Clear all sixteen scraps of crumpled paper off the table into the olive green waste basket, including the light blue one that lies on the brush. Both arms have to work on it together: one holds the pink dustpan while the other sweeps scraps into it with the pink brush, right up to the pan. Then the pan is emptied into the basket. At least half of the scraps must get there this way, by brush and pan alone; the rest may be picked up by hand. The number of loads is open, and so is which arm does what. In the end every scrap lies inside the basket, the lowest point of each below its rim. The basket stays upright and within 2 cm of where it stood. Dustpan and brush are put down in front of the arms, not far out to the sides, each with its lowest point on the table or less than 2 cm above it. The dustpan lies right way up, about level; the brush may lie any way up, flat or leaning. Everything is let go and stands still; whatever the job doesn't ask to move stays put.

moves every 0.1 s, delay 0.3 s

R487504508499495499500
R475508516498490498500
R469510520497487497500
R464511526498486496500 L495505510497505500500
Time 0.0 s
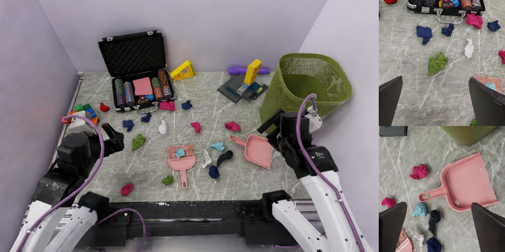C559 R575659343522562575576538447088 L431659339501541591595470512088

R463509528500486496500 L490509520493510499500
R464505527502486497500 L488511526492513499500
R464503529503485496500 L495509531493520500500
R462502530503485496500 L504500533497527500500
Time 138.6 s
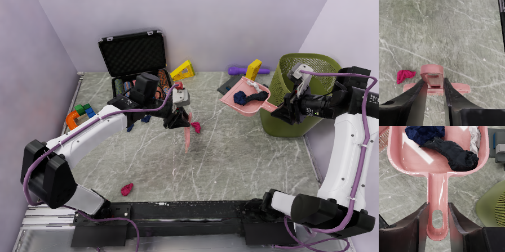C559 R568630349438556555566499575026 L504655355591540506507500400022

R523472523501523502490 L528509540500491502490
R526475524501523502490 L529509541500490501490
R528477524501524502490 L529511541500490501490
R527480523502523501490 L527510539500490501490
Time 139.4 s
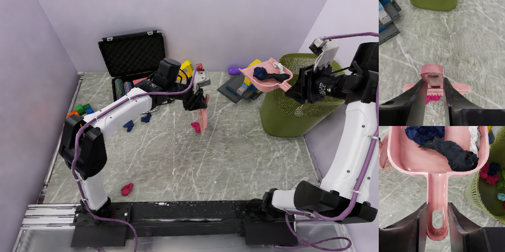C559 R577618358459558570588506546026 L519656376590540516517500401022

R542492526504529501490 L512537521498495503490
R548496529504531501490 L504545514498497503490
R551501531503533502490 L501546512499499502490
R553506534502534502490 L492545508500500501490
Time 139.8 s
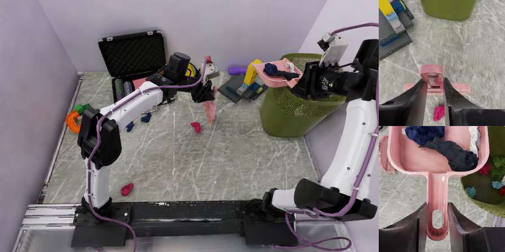C559 R583618361472560575595509528026 L526657386590539520521501402022

R554508537502534503490 L487546504500502501490
R542503530504538518490 L473537504501503501490
R531496522506542533490 L463524504502503500490
R520491514508538533490 L468512503503503499490
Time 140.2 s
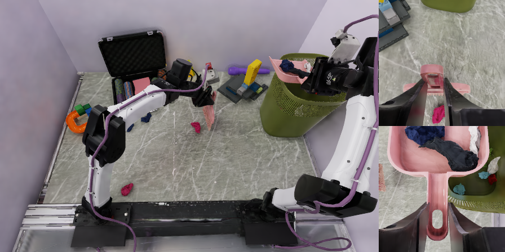C559 R594621367491563577599511502026 L526667387589541518520499402022

R514487511510539540490 L465502500504503499490
R510488512511540545490 L462499496503503500490
R508489511510535540490 L467498493503503500490
R507485509512537544490 L463498492502503500490
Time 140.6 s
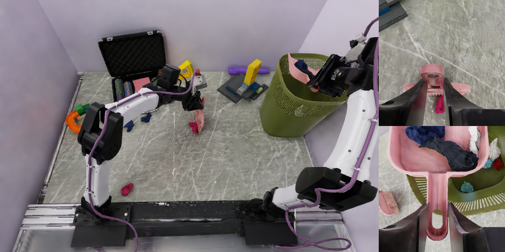C559 R601624371502564577589534469026 L516675388589542515518498402022

R504479509514539546490 L461499491501503500490
R503479508514534540490 L468499489501504500490
R504478508513536543490 L464500490500504500490
R506478509514539546490 L461500489500504500490
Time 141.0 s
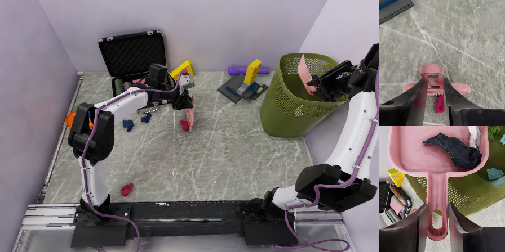C559 R602626372504565576553563443026 L505675389590541515517500401022

R507481509513534541490 L467501487500504500490
R507482508513538546490 L463502487499503501490
R508480508513542551490 L463502486499503500490
R508480508512534540490 L460502485499502500490
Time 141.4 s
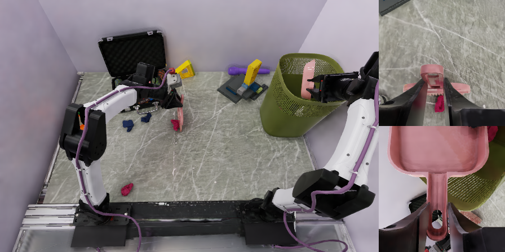C559 R601626372504563577502577437026 L493674390590541515516501401022

R509480507511524526490 L457502485
R510480508510514512490 L459502485498498500490
R509484507508508505490 L464502484498496500490
R508486506507505502490 L470502482498491500490
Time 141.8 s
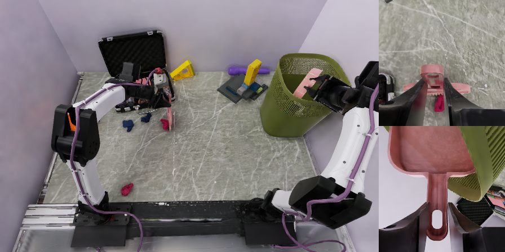C559 R601625372505562578447568449026 L478675390590541516517501401022

R507487505506504500490 L473501482498488499490
R506488504506503499490 L475500483499482499490
R504491503504502498490 L474499488500478500490
R503494501503501498490 L473500490500473501490
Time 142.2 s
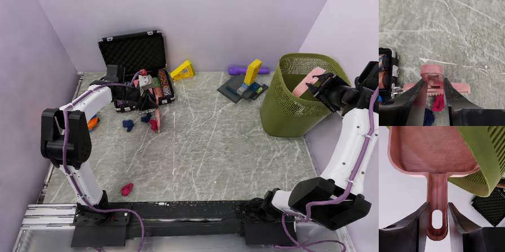C559 R602624373505560580441566454026 L468675387588542521523501403022

R502497501 L472500494500471501490
L480487501500478501490
R501502500 L489473507500485501490
R501503499 L497463511500492501490
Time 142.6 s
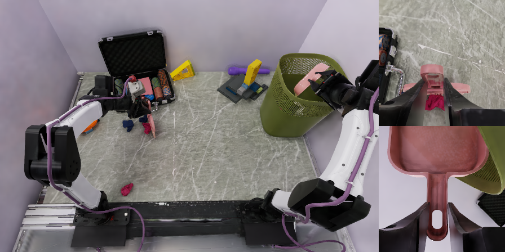C559 R603621374507556582441569458026 L461674380584541535539500408022

R500503499 L487464506499495501490
R500503499 L475469498498497502490
R500502500 L473481492496497502490
L466491487496499501490
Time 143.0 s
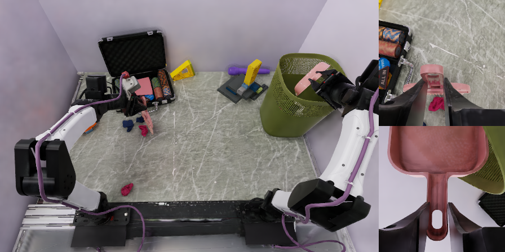C559 R603621374507556583441569459026 L457666381580539546550502413022

L466498482496501501490
L470500482496502500490
L467498483498502500490
L471497483499504500490
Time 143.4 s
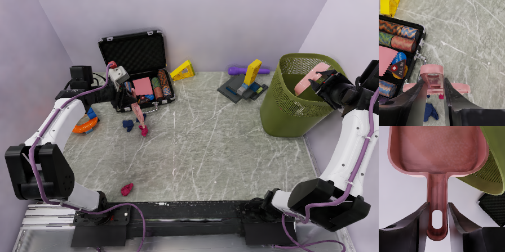C559 R603621374507556583441569459026 L448658382577540550554502416022

L473498484498504499490
L483502487497504499490
L489508488496504498490
L492512489495504497490
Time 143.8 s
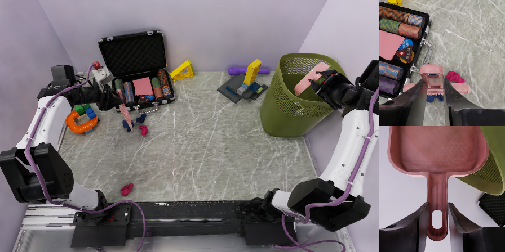C559 R603621374507556583441569458026 L434654378575541552555504416022

L490511490495503497490
L489508493495502497490
L491507494496502497490
L495507494496503497490
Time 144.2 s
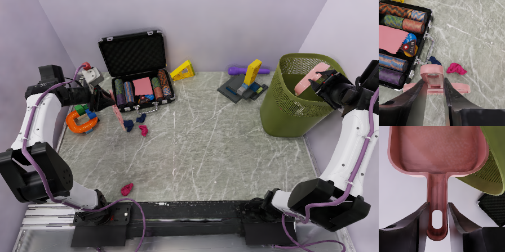C559 R603621374507556583441569458026 L429654376576541550553505416022

L496508494495503497490
L496508494495502497490
L495508494495502497490
L498509494495502496490
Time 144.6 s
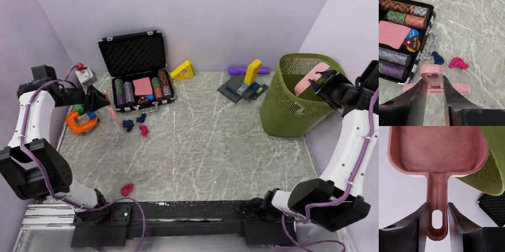C559 R603621374507556582441569458026 L426653375576541550553505415022

L501508496495502496490
L504509497495501496490
L505508497496501496490
L504508498496501496490
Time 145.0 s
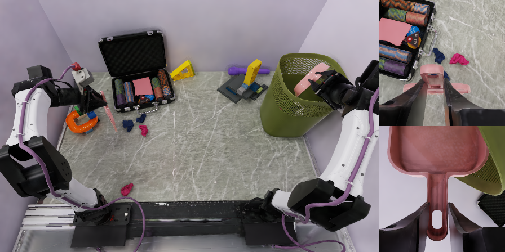C559 R603621373507556582441569458026 L423653374576542550553505415022

L504508498496501496490
L504508498496501496490
L503508498496501497490
L503506498497501498490
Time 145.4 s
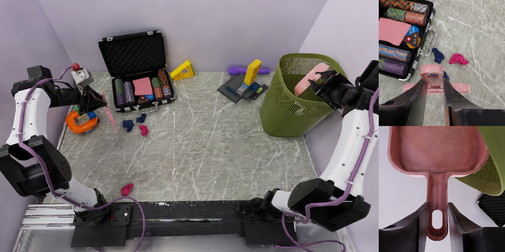C559 R603621374507556582441569458026 L423653374576542549552505415022

L502504497
L501503498
L500502498
hold
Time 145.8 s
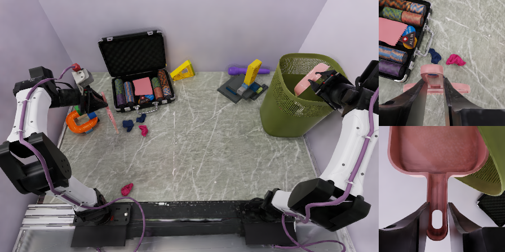C559 R603621374507557582441569458026 L424655374578541548552501415022

hold
hold
hold
R500499500498487481490 L500500501
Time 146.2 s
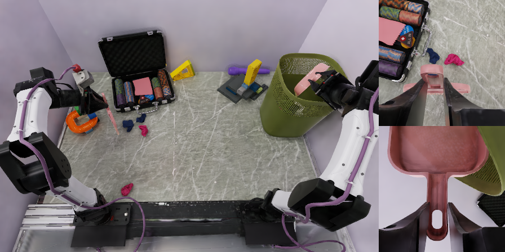C559 R603621374507557582441569458026 L424655373578541547552500414022

R500499500496474462490 L500500502
R500499500494462446490 L500500503500501500490
R500501499493456437490 L500500504
R499503496492453433490 L499499505500502500490
